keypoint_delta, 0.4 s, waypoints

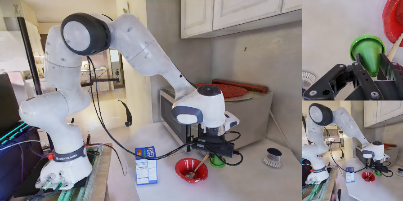R 267 427 552, 26 93 27, -84 8 54, 35. Camera 551, -1 28 96, 100 5 0

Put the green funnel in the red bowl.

R374511499491493527550490489
